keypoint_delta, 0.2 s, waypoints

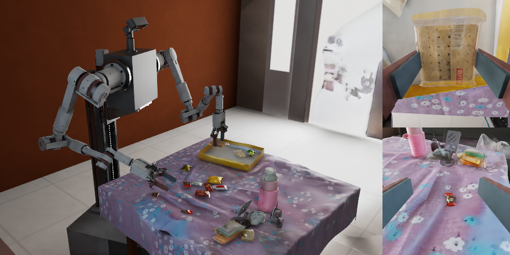R -82 766 1377, 88 35 -33, -34 -3 -94, 78. L 158 799 1924, 1 100 0, -61 1 -79, 64. Camera 884, 0 34 94, 100 0 0

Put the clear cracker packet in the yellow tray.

R500501498499501500498501500 L513519540510501499489501502
